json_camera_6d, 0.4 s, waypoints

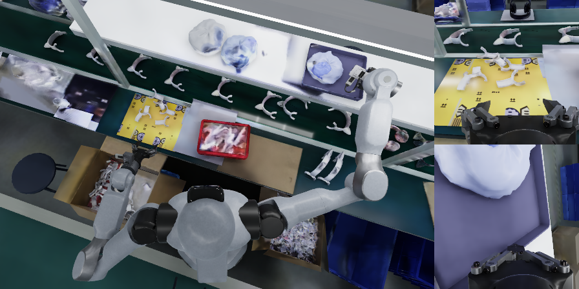R 664 -310 1026, 36 -35 86, 37 -80 -48, 0. L -373 -12 1239, 18 -57 80, 97 22 -6, 90. Camera 1312, 1 -32 -95
{"right": {"position": [0.664, -0.310, 1.026], "rotation": [-0.854, -0.494, 0.160, 0.371, -0.796, -0.478], "gripper": 0.000}, "left": {"position": [-0.373, -0.012, 1.239], "rotation": [0.142, -0.790, -0.596, 0.973, 0.221, -0.060], "gripper": 0.090}}

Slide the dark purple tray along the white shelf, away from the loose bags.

{"right": {"position": [0.727, -0.288, 1.022], "rotation": [-0.866, -0.475, 0.153, 0.359, -0.806, -0.471], "gripper": 0.001}, "left": {"position": [-0.373, -0.012, 1.239], "rotation": [0.142, -0.790, -0.596, 0.973, 0.221, -0.060], "gripper": 0.090}}
